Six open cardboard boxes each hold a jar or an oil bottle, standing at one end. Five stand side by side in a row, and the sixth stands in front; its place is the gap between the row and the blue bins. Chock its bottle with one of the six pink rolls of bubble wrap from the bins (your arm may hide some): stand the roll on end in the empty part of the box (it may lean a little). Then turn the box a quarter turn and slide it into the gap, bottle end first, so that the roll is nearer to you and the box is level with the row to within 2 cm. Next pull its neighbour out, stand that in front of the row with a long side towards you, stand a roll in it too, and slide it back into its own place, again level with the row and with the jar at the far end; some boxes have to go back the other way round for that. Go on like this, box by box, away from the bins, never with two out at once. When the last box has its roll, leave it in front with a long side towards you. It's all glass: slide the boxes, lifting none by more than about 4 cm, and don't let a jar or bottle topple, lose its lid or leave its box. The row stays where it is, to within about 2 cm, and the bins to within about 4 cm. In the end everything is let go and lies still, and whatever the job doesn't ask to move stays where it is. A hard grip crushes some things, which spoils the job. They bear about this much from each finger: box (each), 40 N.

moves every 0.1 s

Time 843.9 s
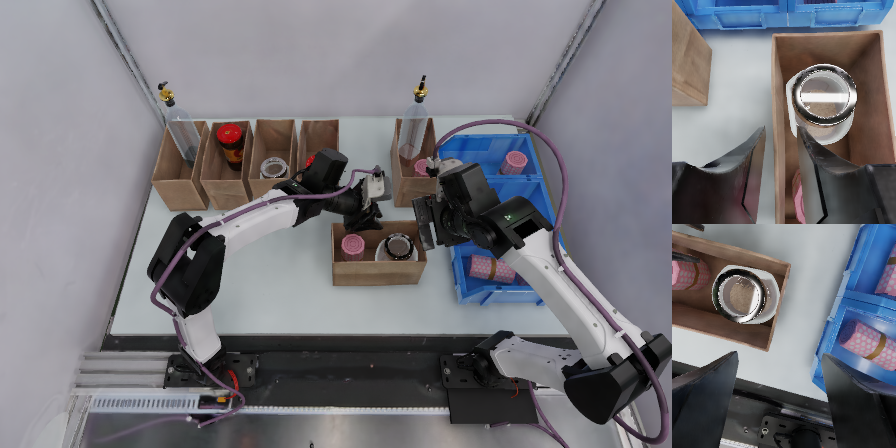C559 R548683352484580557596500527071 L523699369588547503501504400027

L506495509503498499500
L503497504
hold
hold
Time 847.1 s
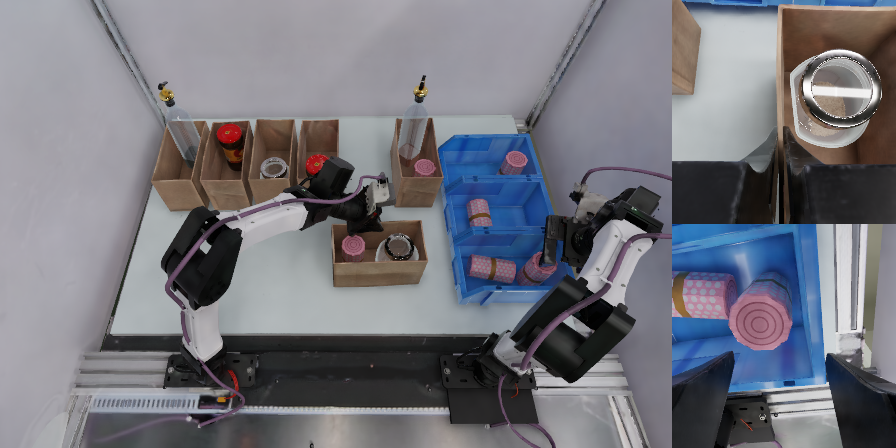C559 R618704344505593537599502484077 L524709370586552504505498400003

R506491510504499499500 L503479518503475496498
R504495507 L503475525504467495498
R502499503 L499475529505458494498
L496476534506451494498
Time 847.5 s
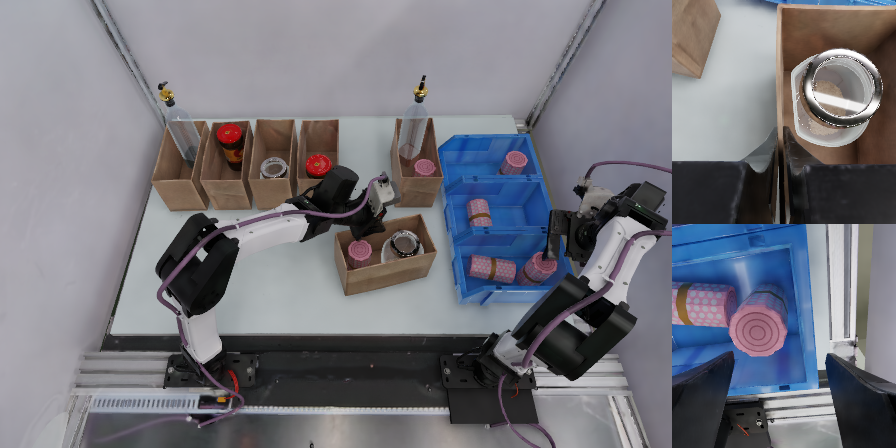C559 R620702346505591540599501485077 L525709370582553523529497404003

L489478532507447495498
L483479530506444495498
L473481526506443496498
L465482523506442497498
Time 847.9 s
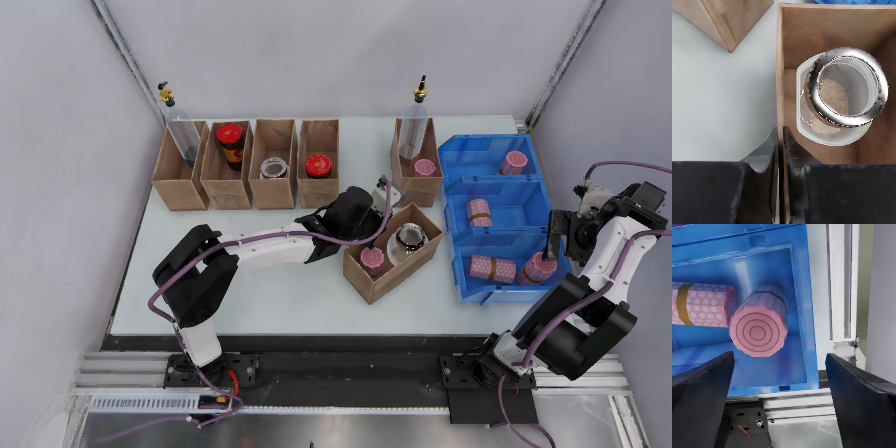C559 R620702346505591540599502485077 L524709371564554554565499424003

L456483520507442498498
L450484516507442498498
L446483513507445499498
L442483511507447500498
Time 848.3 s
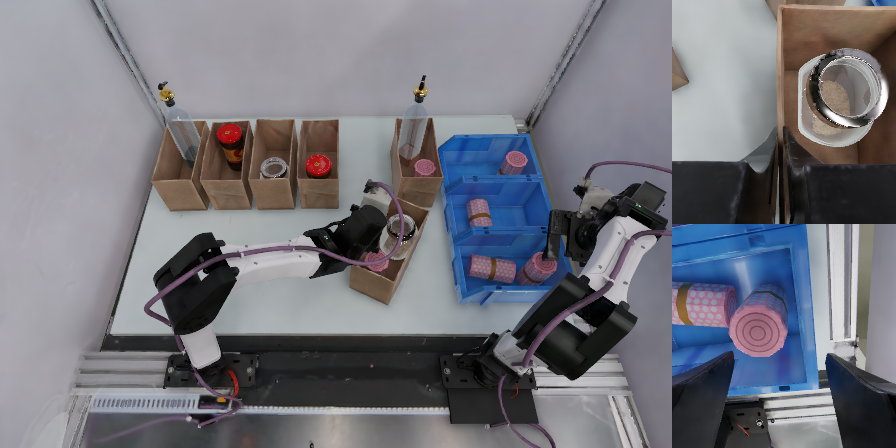C559 R620702346505592540599502485077 L517709371536553577591499458003

L446482511507454501498
L451481512506459502498
L463481512506469502498
L473481513506477501498
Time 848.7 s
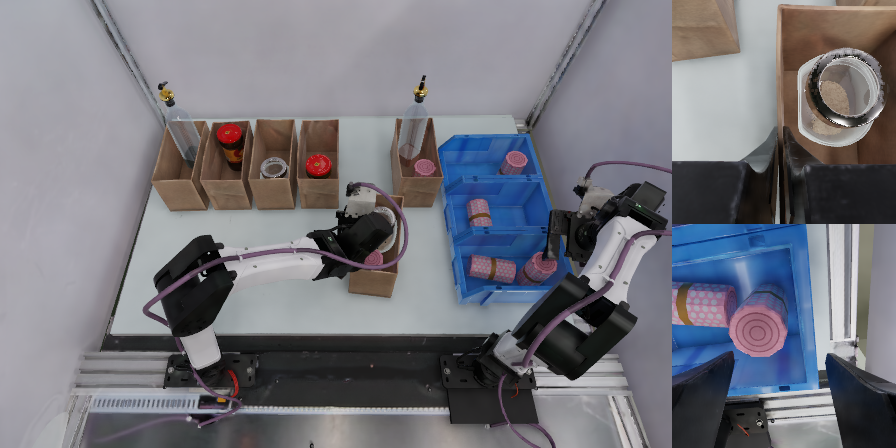C559 R620702346505591540599502485077 L507708371510553584599501487003

L483482513507484501498
L490482513507489500498
L492482513507491500498
L493482513507492501498
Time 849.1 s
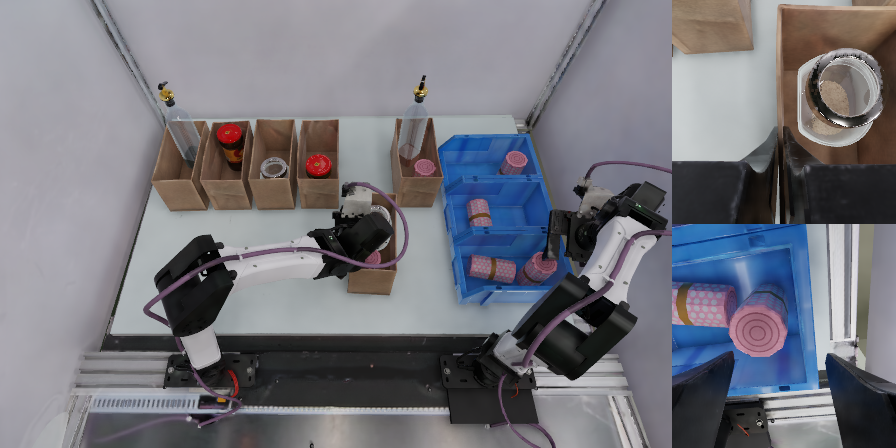C559 R620702346505591540599502485078 L505708371505553585600502493003

L494482512507492500498
L496483511507494499498
L498486509506495498498
L500489506504497497498
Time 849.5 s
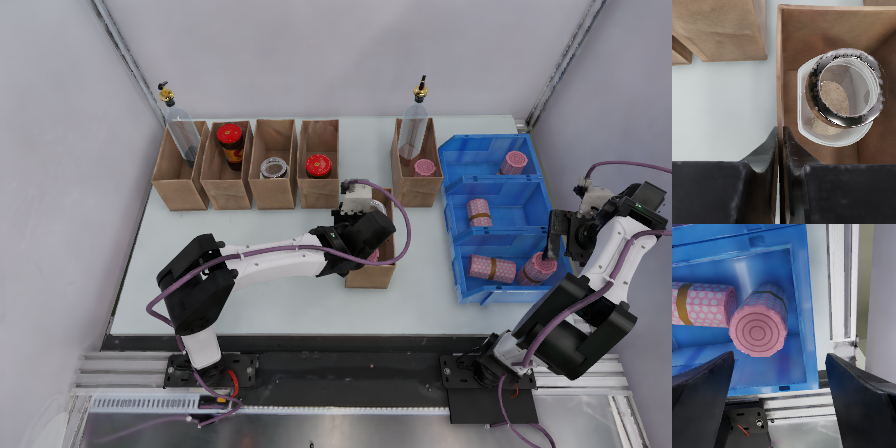C559 R620702346505591540599502485078 L503706373499549587600505498003

L502491504503499497498
L504494502501500496498
L504496501501501497498
L504496501501501497498
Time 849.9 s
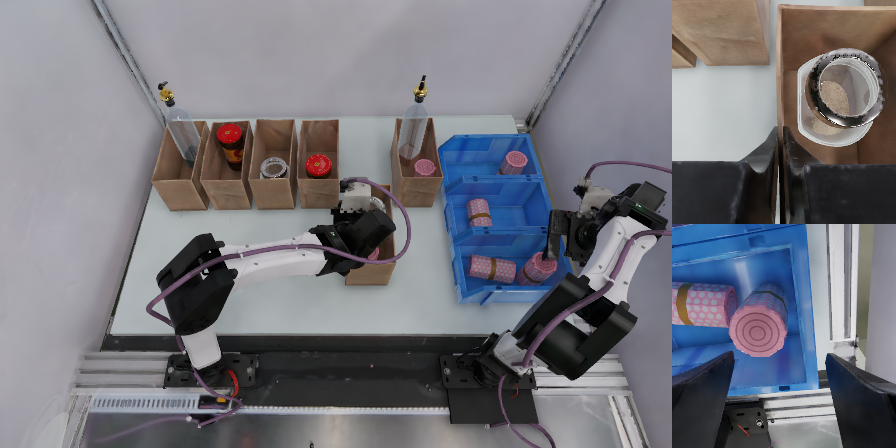C559 R620702346505591540599502485078 L503705374498548588600504500003

L504497501501501497498
L503498500
L502499499
hold
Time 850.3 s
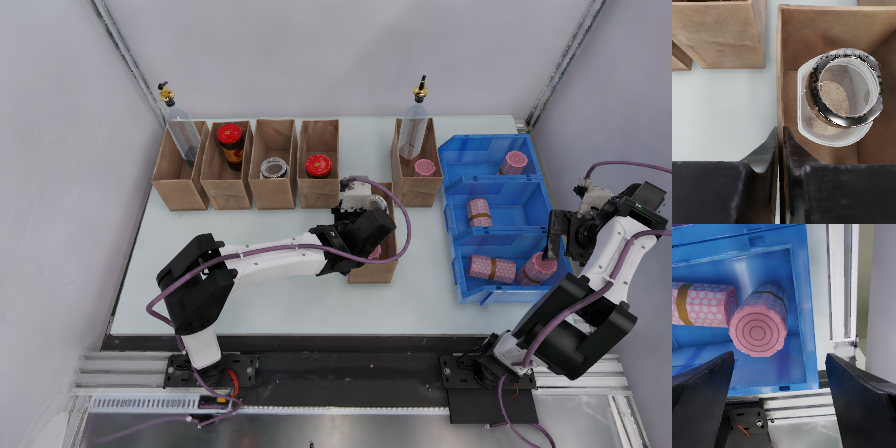C559 R620702346505591540599502485078 L504704374499547588600502500003

hold
hold
L500501498
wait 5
L500500501
L501499504
L502498511500502500498
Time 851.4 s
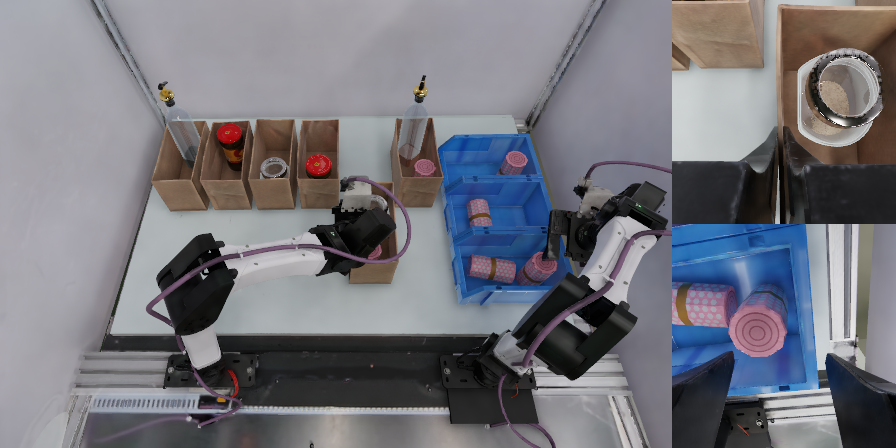C559 R620702346505592540599502485078 L504704374500547588600501499003

L502497518
L502496531500502499498
L504494540
L508494551501503499498
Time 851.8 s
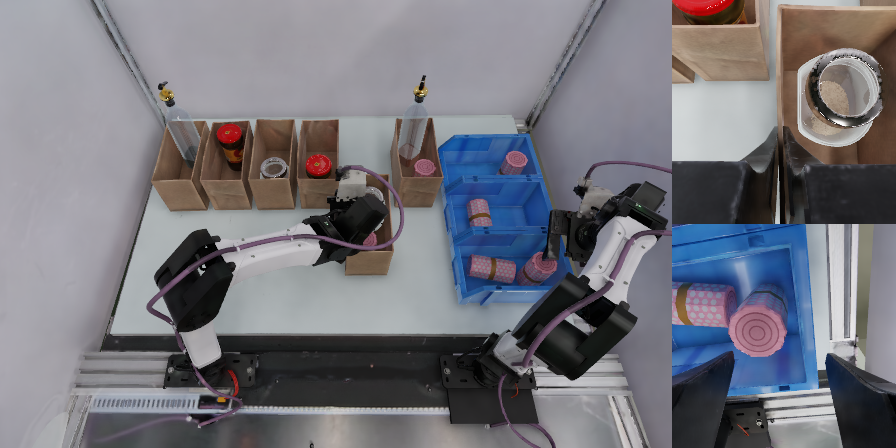C559 R620702346505592540599502485078 L502702382500548588600501499003

L511496559501503499498
L512500565499504500498
L511502568498504501498
L509502571497504502498
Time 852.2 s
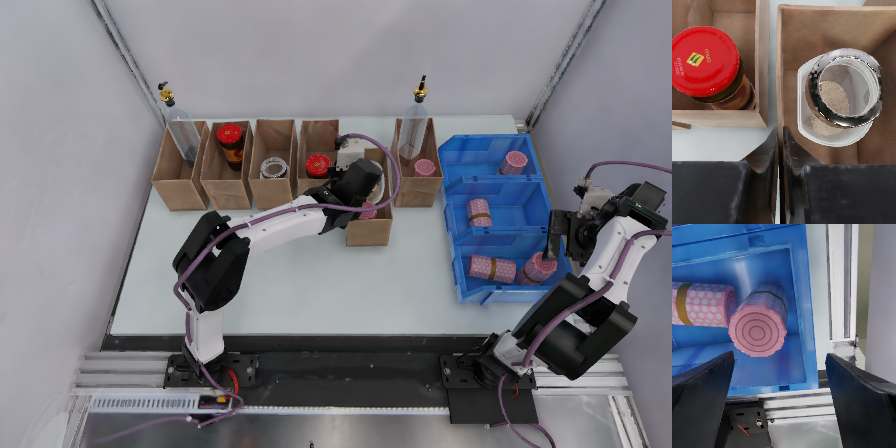C559 R620702346505592540599502485078 L502700402500547588600499501003

L507503571496504502498
L505507566494504503498
L503512560493504503498
L503520548492504504498
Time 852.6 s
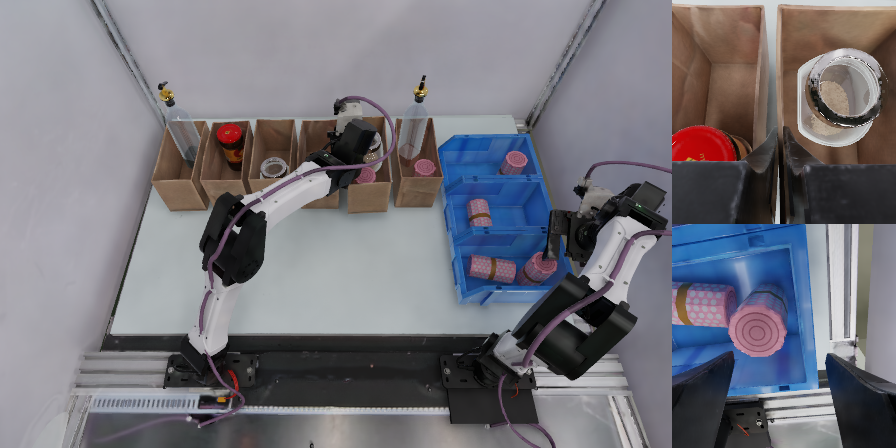C559 R620702346505592540599502485078 L502698424499548588600498502003

L503525538492504504498
L504530525492504504498
L505531516493504503498
L505528508494504503498
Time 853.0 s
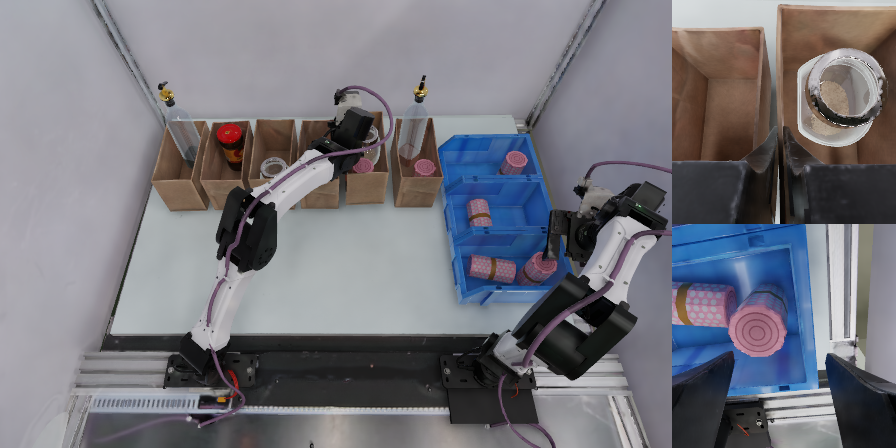C559 R620702346505592540599502485078 L502703432498552586600500502003

L505523505495503502498
L505516505497503501498
L504511505498502500498
L504509505
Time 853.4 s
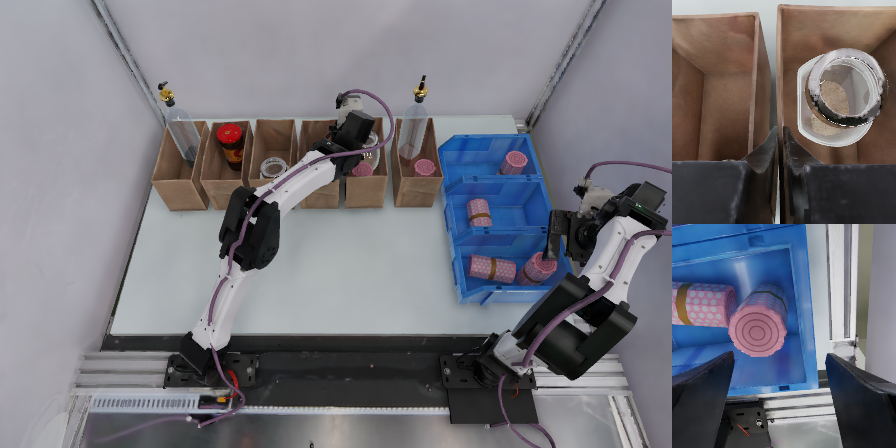C559 R620702346505592540599502485078 L502707432498554584600502501003

L504508505
L504508505
L504508505
L504508505499502500514
L503508504499502500509
L501499502500501500507
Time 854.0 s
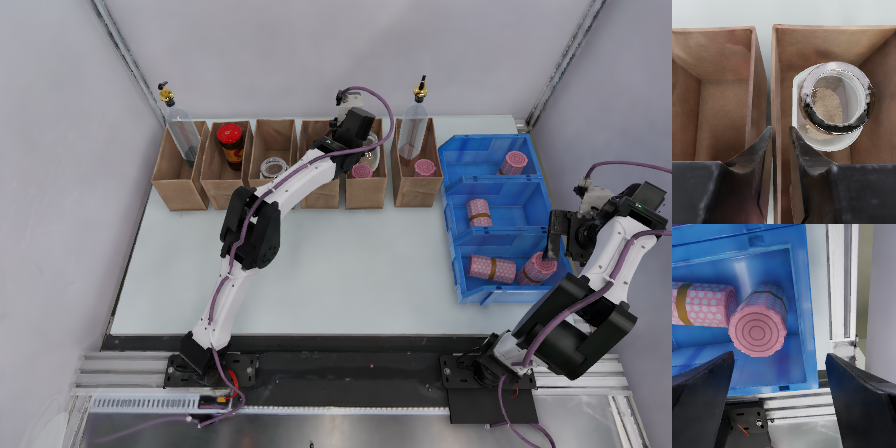C559 R620702346505592540599502485078 L503704434500552586600499501013

L500498498499502500500
L500488494499502500500
L501474493501502498500
L500460492503502497500
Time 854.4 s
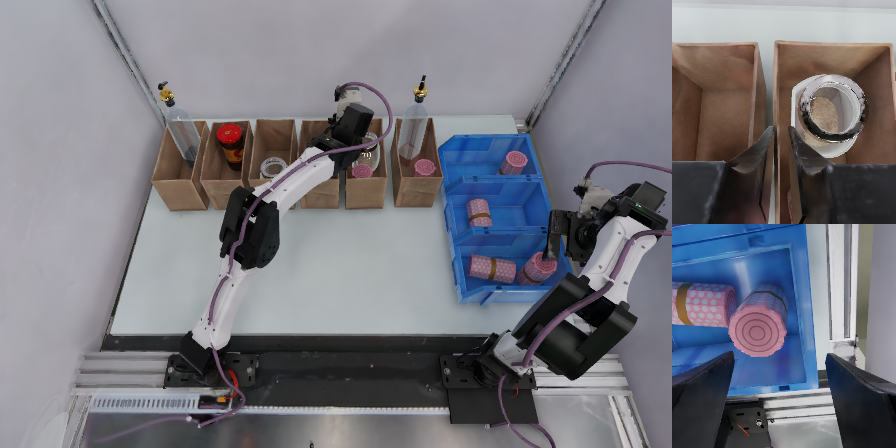C559 R620702346505592540599502485078 L503701436500549587600497501012

L499449490504502496500
L497454482500502497500
L494463475496503499500
L489491461486503502500
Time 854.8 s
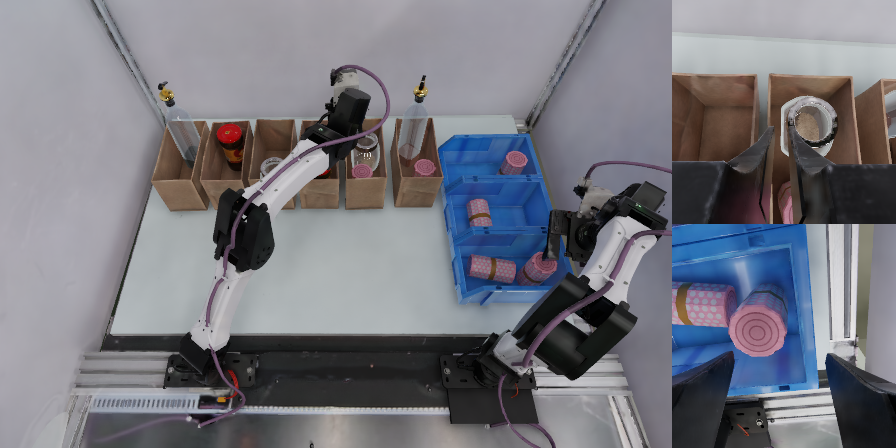C559 R620702346505592540599502485078 L503686435505543590600490500011

L485517450478504505500
L484538445473504507500
L482552442471505508500
L484554451475504509500
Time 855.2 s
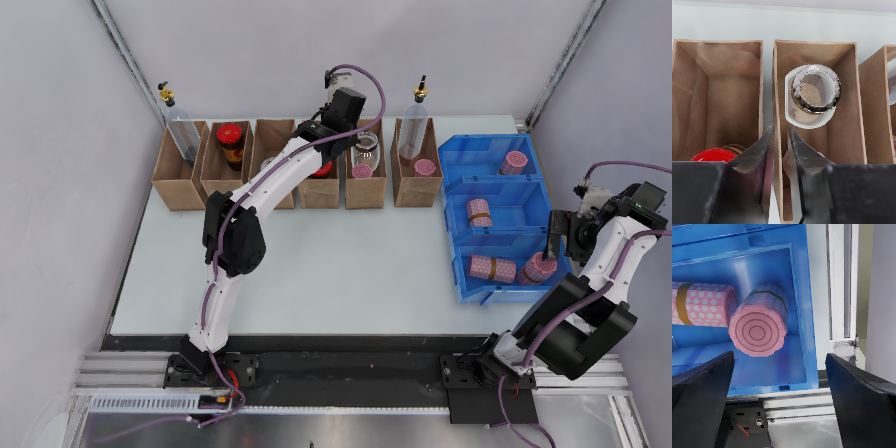C559 R620702346505592540599502485078 L500688426507555583600490498011

L485551459479503508500
L489536470485502507500
L490525475488501506500
L491516478491501505500
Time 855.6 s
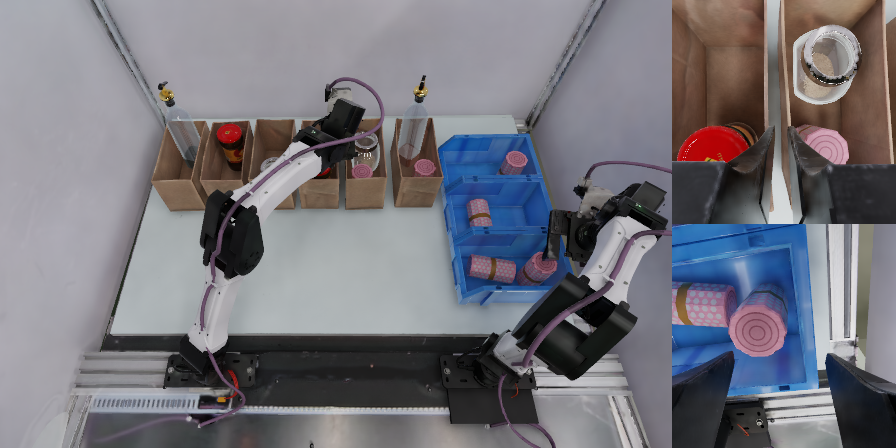C559 R620702346505592540599502485078 L499695422507562578600493497011

L491515479491501505500
L491515479492501505500
L491514479492501505500
L492513481492501505500
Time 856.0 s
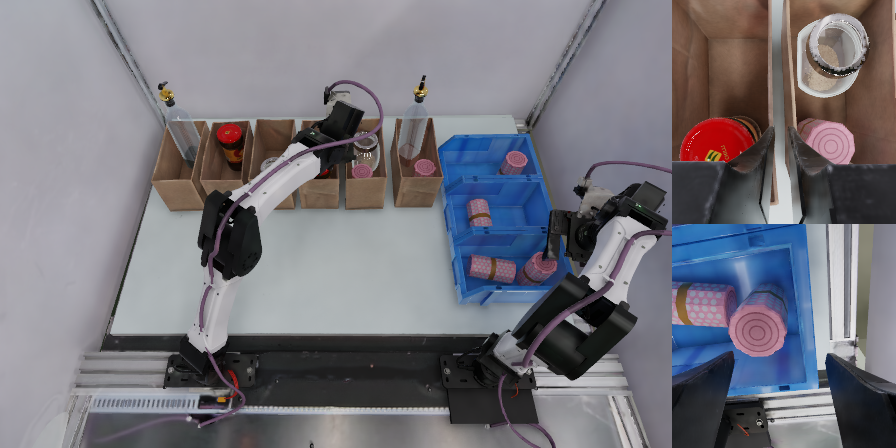C559 R620702346505592540599502485078 L498697420506565576600494497011

L494510487494500504500
L496507492496500503500
L498506495
L499503498
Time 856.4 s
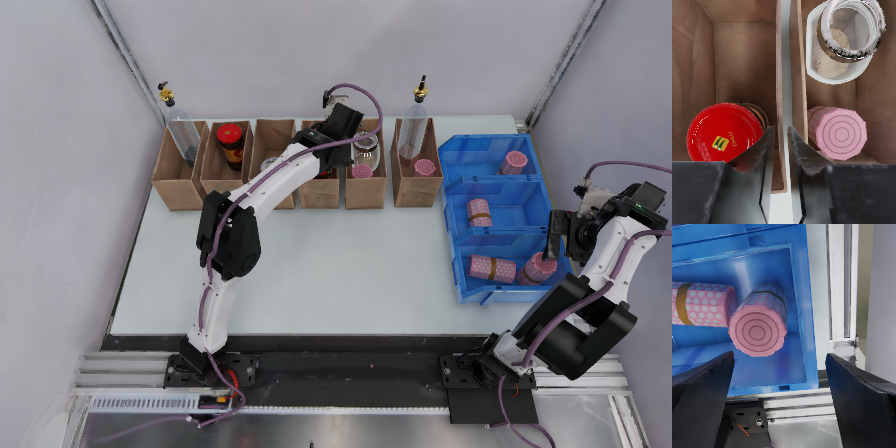C559 R620702346505592540599502485078 L496699417504568573600497498011

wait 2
L502499501
L502498501
L502499501
L501499501
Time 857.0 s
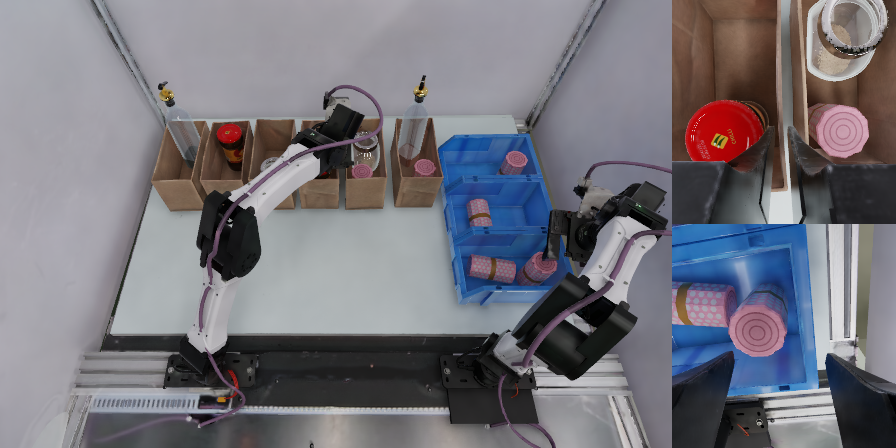C559 R620702346505592540599502485078 L496699417504569573600497497011

L500499502
L500498502
L500499502
L500499502
R497500502501498499500 L500507502499500500500
R493500504501497499500 L501516502498500501500
R491503507502495498492 L500529502496500503500
R488508510502494498492 L500542502494500504500
R487517511503493498490 L500540502494500504500
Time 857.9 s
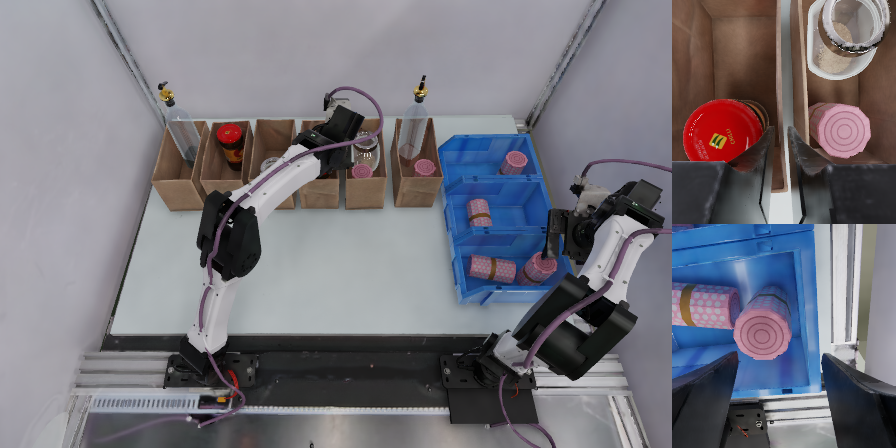C559 R618703348504591540599501488070 L496701417503569572600498497011

R488527510503494498495 L500537502494500504500
R491531505502496498500 L500532502495500503500
R494529504502497498500 L500526501496500503500
R494526502 L500524501496500503500
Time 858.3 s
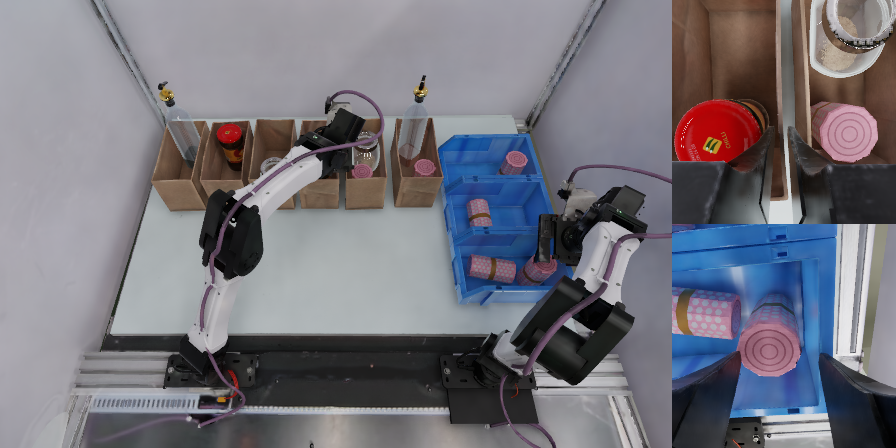C559 R617708349505590543600499490066 L496704417503570571600499497011

R492528499499498502500 L500524501496500503500
R491528497497498504500 L500523501496500502500
R489528496495498505500 L500516501
R488528495494498506494 L500505500499500500489
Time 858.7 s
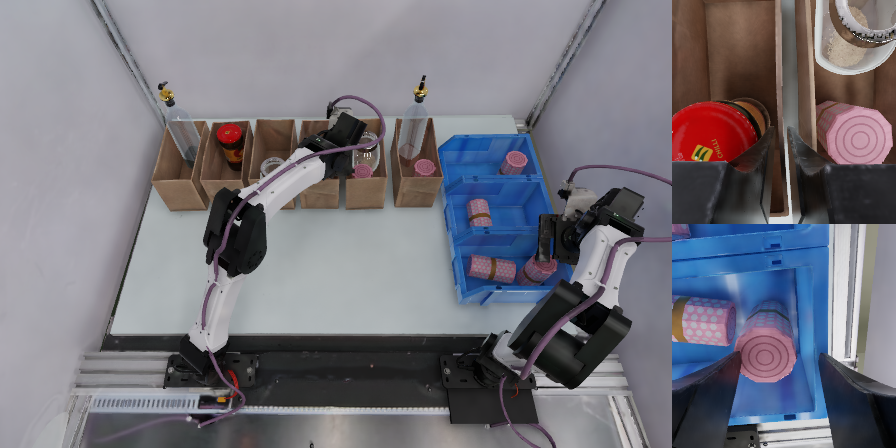C559 R618708349508589545599496490065 L496708417501572569600501498008

R487528494494498506494 L501503499499500500489
R487528494494498506480 L500499497500500500495
R484528493494498507483 L499495494
R482524492494497509488 L499491485501498499500
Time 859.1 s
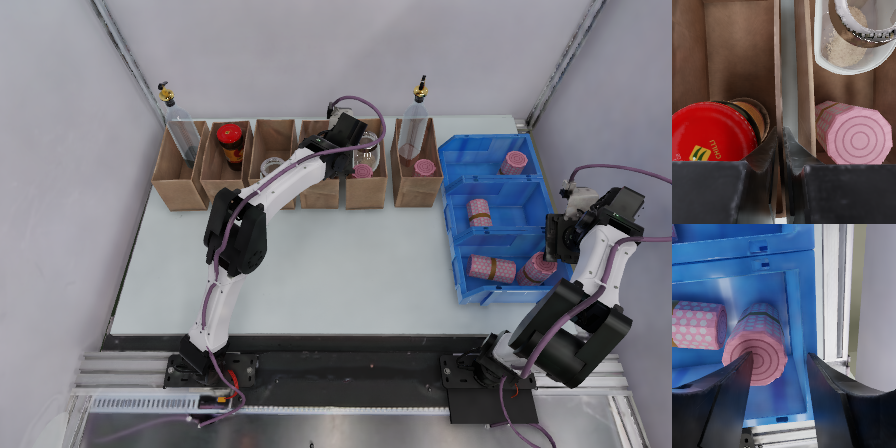C559 R620708350511589545599493489046 L497709417501572570600501498003

R477521490493497511500 L499487476
R475507488492497512500 L498485460501497498498
R474494486491497512500 L497484446499496498498
R473471485492497512500 L495486432498496498498
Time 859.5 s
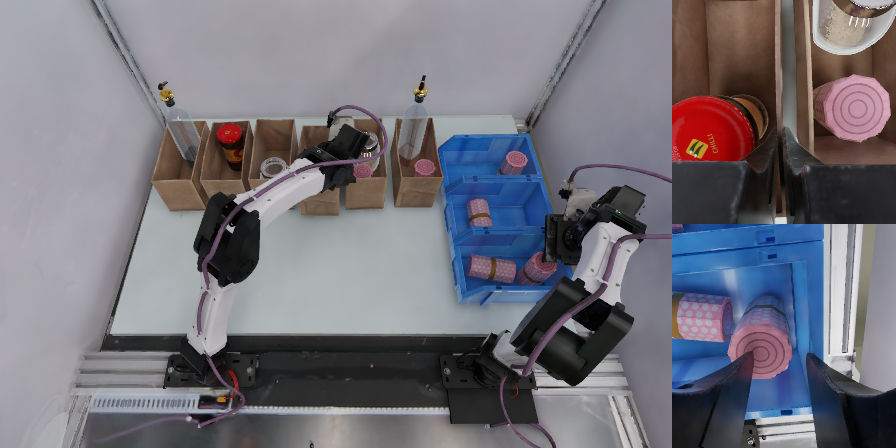C559 R618707348507591541599497490045 L497708408501571571600501497003

R475450488494498510500 L494487426498495498498
R473436496499499507500 L491487424499494499498
R467435500500499506500 L488487425500493499498
R447450506500498508500 L488488426500494499498
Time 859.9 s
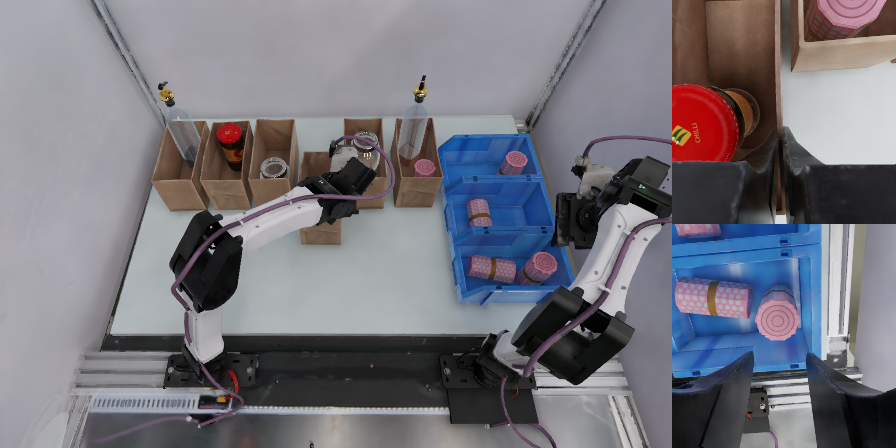C559 R613686349506590543600498491045 L498708385502572569600501497003

R434461511500498508500 L488488426501496500498
R417472519502497508500 L491489429501502500498
R409476522504498507500 L495489432501507500498
R402476525507497506500 L497488440501517500498
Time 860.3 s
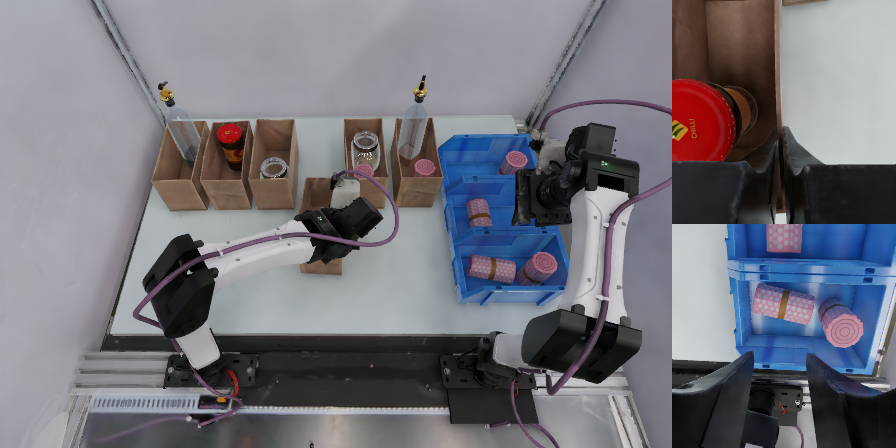C559 R588677357495590544600504503045 L499708363507572569600500490003

R400473527509497505500 L501487447501526500498
R400471529510497506500 L502487456501536500498
R401472534510497506500 L503487464501545499498
R401477536509497506500 L501488474502551499498
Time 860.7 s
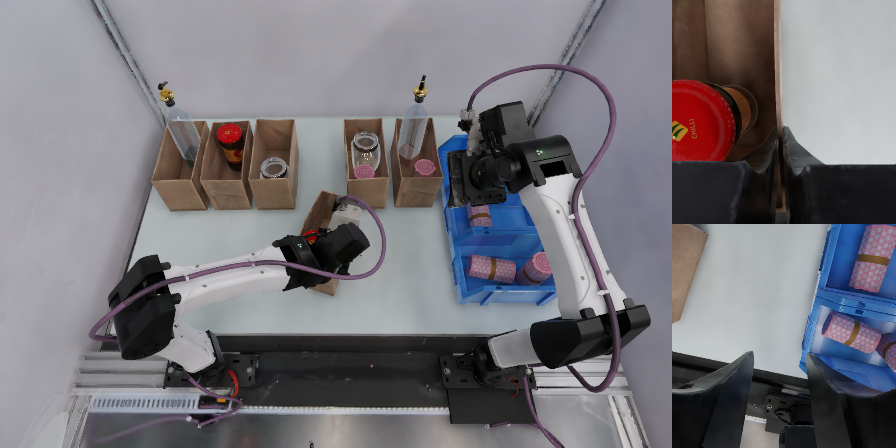C559 R554668363484586548598508518045 L497708349526573563592501461003

R401479536509496506500 L499489479502556499498
R408481532508496505500 L493490487502557499498
R416482529508496505500 L490491490502559499498
R435489523506497504500 L486489491502561498498
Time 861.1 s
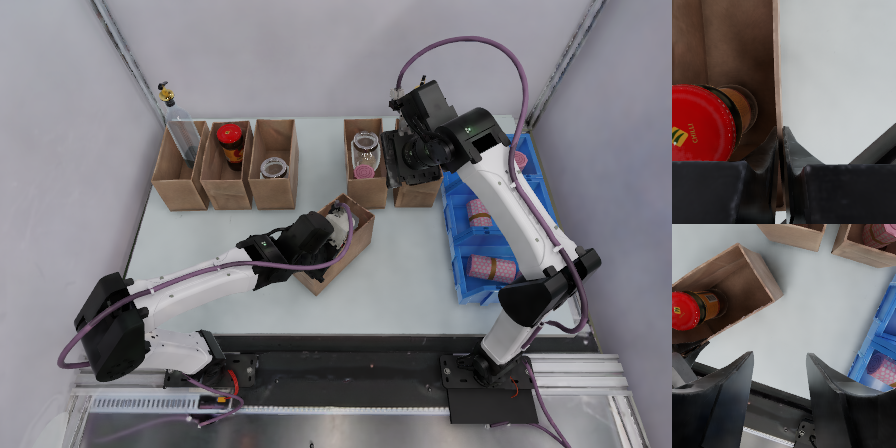C559 R524664373475582551595512528045 L491708348549575544567500426003

R451495515504498502500 L483487490502561496498
R472500508 L480486490502559496498
R485501504502500499500 L478483490503556495498
R493501501 L481486492502549495498
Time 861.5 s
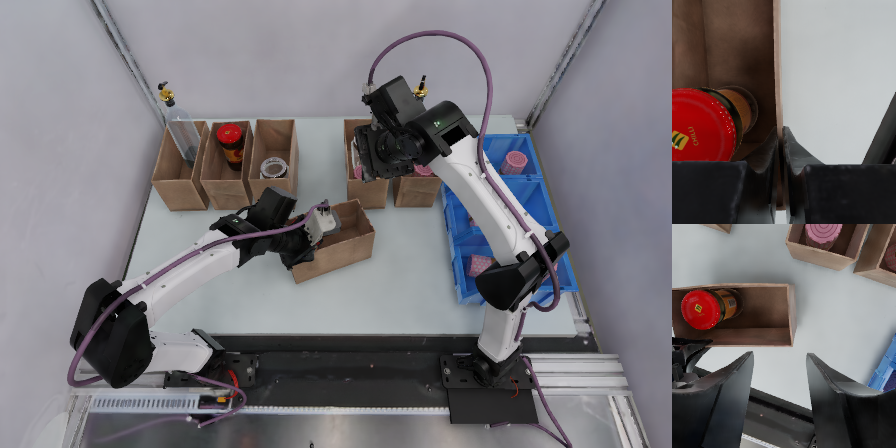C559 R515664376473582551595512530045 L481708351562576519530500405003

R496499501 L485489495502542495498
R496499501 L492494497502532494498
R496499501 L496498497502523495498
R496499500 L500500495501515495498
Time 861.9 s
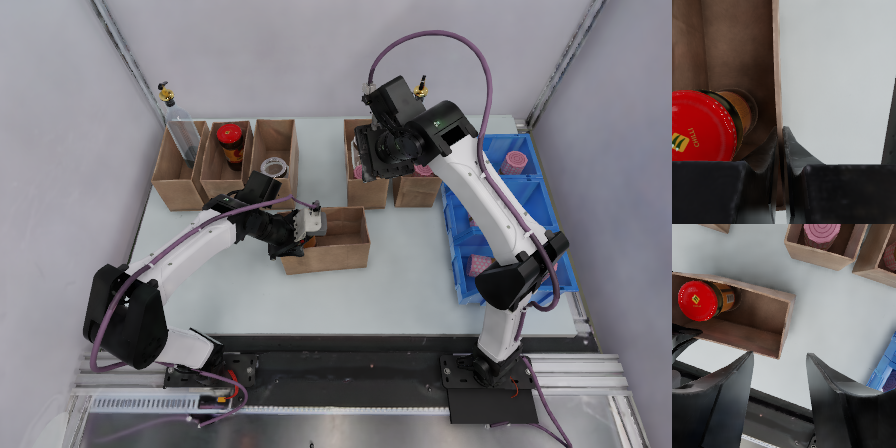C559 R515664376474582551595512530045 L477708353566575504506500400003

R496499500 L502501494500510496498
R496499500 L503501494499508497514
R497499501 L502502493499507497509
R498499502 L502501493499506498507
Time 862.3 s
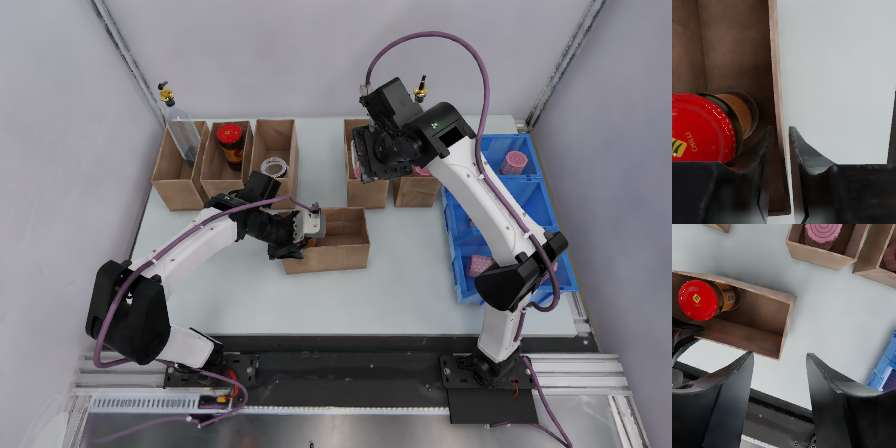C559 R514664375474581552595511530045 L477709353566575502502501400013

R499499502 L502497493499505497500
R498499502 L503496493498504497500
R498499502 L503495492498504497500
R498499502 L502496493498503497500
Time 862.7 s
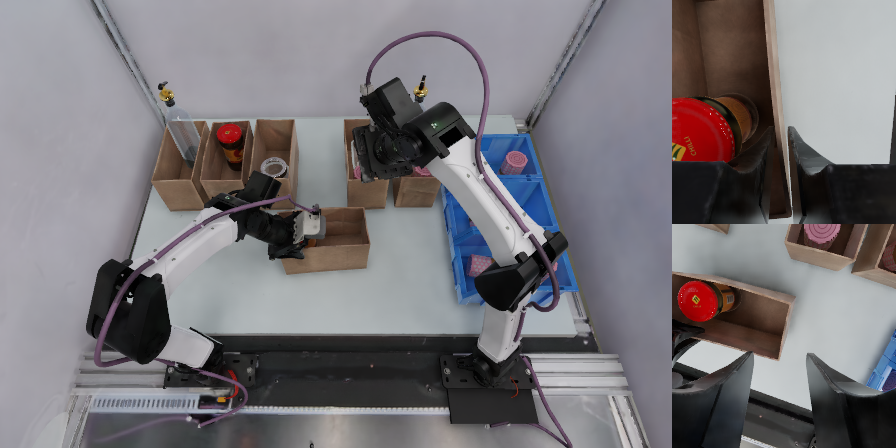C559 R514664376475581552595510530045 L477709353567574501499501400012

R498499502 L501497494498502498500
R499499501 L500497495
L499498497
L499498497
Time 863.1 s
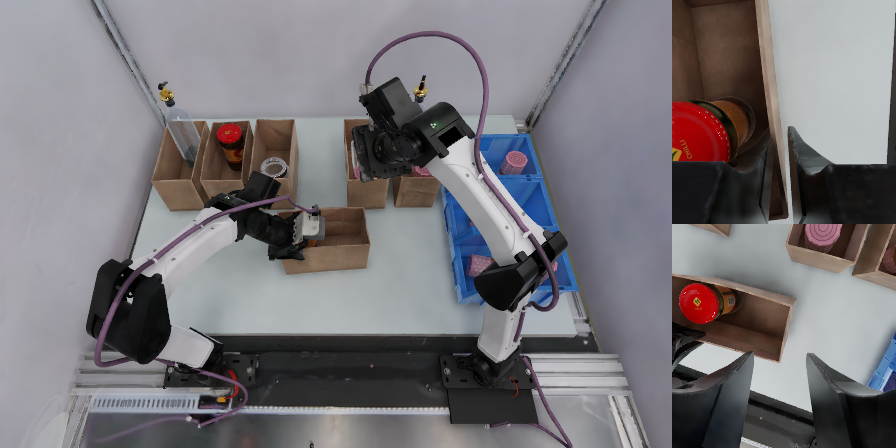C559 R514664376474581553595511530045 L477709352568573499498501400012

L499498497
L500498498
L500498498
L500498498
L500498498
L500498498
L500498498
hold
